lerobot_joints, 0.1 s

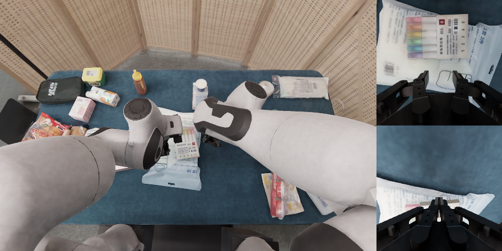R joints 17 9 3 -142 36 143 21, 410 -45 87, -15 32 -93, -97 -25 7, 1. L joints -9 -4 -12 -159 -17 159 27, 375 113 95, 3 -11 -99, -97 -24 -1, 45. Camera 152 5 862, 37 3 -93, 9 -100 0
{"right_j1.pos": 16.8, "right_j2.pos": 8.6, "right_j3.pos": 3.3, "right_j4.pos": -142.2, "right_j5.pos": 35.7, "right_j6.pos": 143.5, "right_j7.pos": 21.2, "right_grip.pos": 1, "left_j1.pos": -8.9, "left_j2.pos": -3.9, "left_j3.pos": -11.5, "left_j4.pos": -159.2, "left_j5.pos": -16.7, "left_j6.pos": 158.6, "left_j7.pos": 26.7, "left_grip.pos": 52}

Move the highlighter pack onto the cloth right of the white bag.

{"right_j1.pos": 16.8, "right_j2.pos": 9.7, "right_j3.pos": 3.7, "right_j4.pos": -141.8, "right_j5.pos": 36.8, "right_j6.pos": 144.3, "right_j7.pos": 20.2, "right_grip.pos": 0, "left_j1.pos": -9.3, "left_j2.pos": -2.5, "left_j3.pos": -11.9, "left_j4.pos": -158.7, "left_j5.pos": -18.0, "left_j6.pos": 159.9, "left_j7.pos": 26.4, "left_grip.pos": 53}
